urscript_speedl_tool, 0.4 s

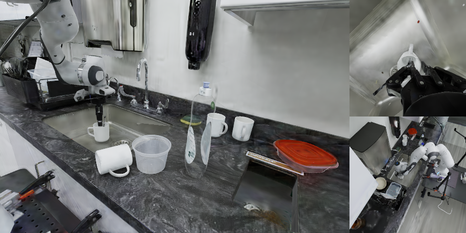R -378 400 870, 0 100 -2, -36 1 93, 26. Camera 490, 3 36 93, 100 -8 0

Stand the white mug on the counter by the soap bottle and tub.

speedl(in_tool([0.000, -0.002, -0.001, -0.02, 0.00, 0.00]), a=5)
rq_move(176)
